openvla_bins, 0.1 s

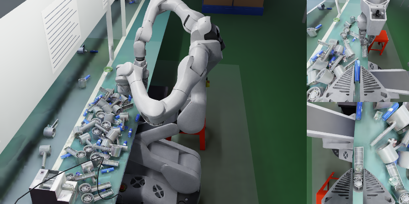R -77 -61 2177, 1 82 57, -100 -3 6, 30. L -136 -35 1979, 4 31 95, 100 2 -5, 16. Base. Camera 1234, 0 -83 -56

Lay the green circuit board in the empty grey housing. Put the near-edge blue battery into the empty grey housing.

130 123 126 125 126 124 64 128 125 133 128 130 129 20 128 128 128
